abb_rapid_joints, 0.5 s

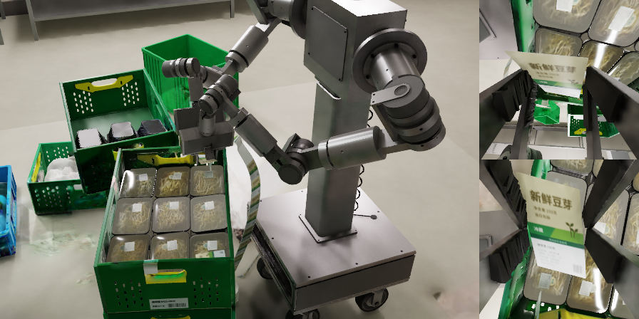R joints 149 -97 -107 -63 25 107 -42, 464 21 893, 4 42 -91, 100 -8 1, 58. L joints 36 108 -72 -71 -23 117 -142, 465 47 898, -8 -41 -91, 100 -7 -5, 53. Camera 869 1471 1905, -28 -77 -56, -94 34 0
T_ROB_R: MoveAbsJ [148.7,-96.8,-106.6,-62.8,25.5,107.1,-42.3], vmax, fine, tool0;
T_ROB_R: g_MoveTo 57.8;
T_ROB_L: MoveAbsJ [35.5,108.2,-72.2,-71.0,-22.8,116.7,-141.7], vmax, fine, tool0;
T_ROB_L: g_MoveTo 53.4;

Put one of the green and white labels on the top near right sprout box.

T_ROB_R: MoveAbsJ [148.6,-96.8,-106.6,-63.0,25.5,107.2,-42.2], vmax, fine, tool0;
T_ROB_R: g_MoveTo 47.4;
T_ROB_L: g_MoveTo 52.0;
